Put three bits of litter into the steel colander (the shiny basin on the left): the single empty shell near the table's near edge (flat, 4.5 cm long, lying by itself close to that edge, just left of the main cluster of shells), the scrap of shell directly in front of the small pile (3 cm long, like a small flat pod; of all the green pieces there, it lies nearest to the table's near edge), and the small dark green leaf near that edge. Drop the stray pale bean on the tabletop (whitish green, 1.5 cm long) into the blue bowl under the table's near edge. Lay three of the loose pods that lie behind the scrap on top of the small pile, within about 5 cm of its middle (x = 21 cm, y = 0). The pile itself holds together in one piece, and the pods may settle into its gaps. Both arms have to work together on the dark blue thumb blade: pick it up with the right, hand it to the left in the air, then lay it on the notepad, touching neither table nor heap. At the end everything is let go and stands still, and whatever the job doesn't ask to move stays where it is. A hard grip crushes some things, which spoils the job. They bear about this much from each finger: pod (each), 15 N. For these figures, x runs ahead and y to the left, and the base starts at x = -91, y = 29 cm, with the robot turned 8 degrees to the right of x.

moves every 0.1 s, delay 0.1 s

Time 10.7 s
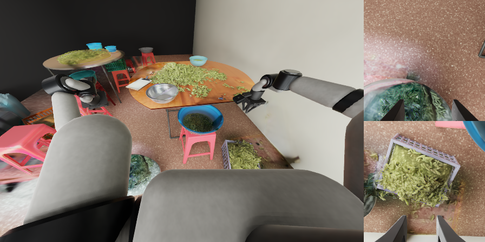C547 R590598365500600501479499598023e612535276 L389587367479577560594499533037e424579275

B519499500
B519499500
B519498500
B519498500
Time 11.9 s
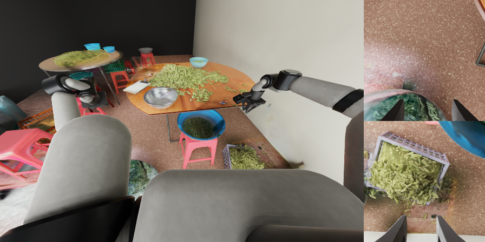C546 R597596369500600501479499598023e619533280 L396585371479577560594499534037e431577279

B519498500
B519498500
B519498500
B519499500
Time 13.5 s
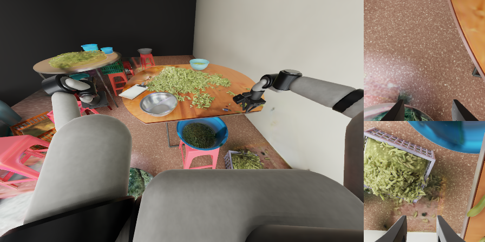C546 R591603366500600501479499598023e613540277 L390592369479577560594499533037e425584277

B519499500
B519499500
B519499500
B519499500
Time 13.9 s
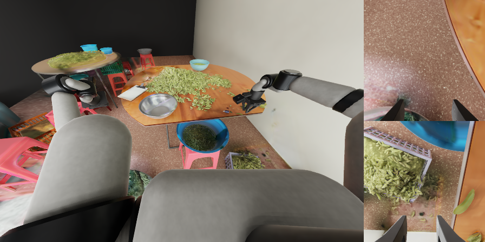C545 R591601366500600501479499598023e613538277 L390590368479577560594499534037e425582276

B519498500
B519498500
B519498500
B520499500
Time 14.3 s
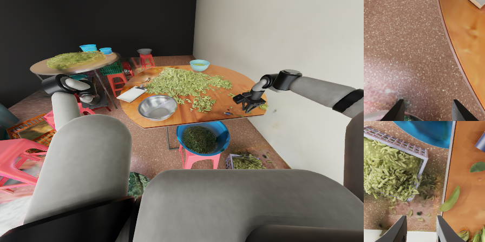C546 R593597366500600501479499598023e616534277 L392586368479577560594499534037e428578276

B520499500
B520499500
B519499500
B519499500
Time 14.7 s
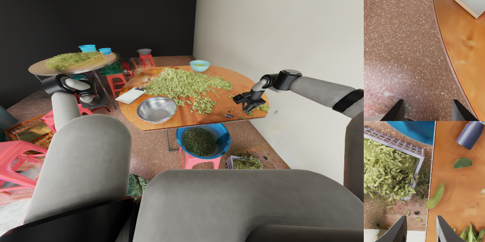C546 R597599367500600501479499598023e620536278 L396588369479577560594499534037e432580277

B519499500
B519499500
B519499500
B519498500
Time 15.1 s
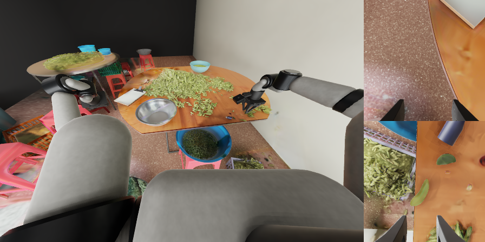C547 R592599364500600501478499598023e615535275 L391588365479577560594499534037e427580274

B519498500
B519498500
B514499500
B509499500
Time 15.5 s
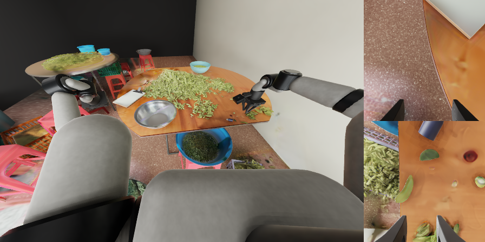C546 R594601368500600501479499598023e616538279 L392590369479577560594499534037e428582277

hold
hold
hold
hold
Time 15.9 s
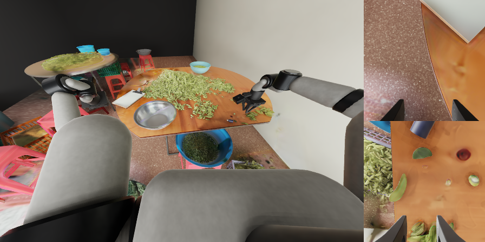C546 R594601367500600501479499598023e616538278 L392590368479577560594499534037e428582277

R502509496501508501500
R504519493501516501500
R505525489500519500500
R504526489499518500500
R502514493500511500500
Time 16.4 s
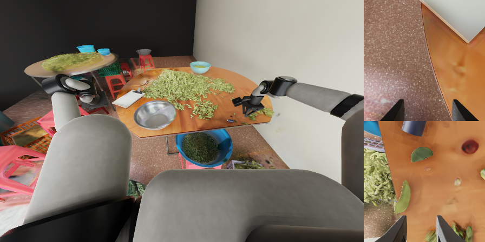C546 R595608365500600502499498600023e617539277 L392590368479577560594499534037e428582277

R501511496500509501500
R501513496500510501500
R501513496500510500500
R500511495500506500500
